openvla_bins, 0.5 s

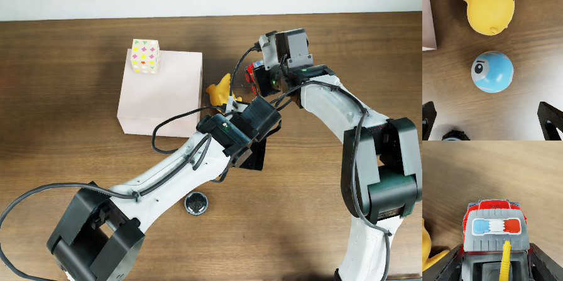R 133 -162 949, -24 -22 95, 93 -33 15, 51. L 43 21 836, 5 4 100, 99 15 -6, 89. Camera 895, 1 -37 -93

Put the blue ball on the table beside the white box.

129 126 124 128 129 127 66 131 131 131 127 128 128 245
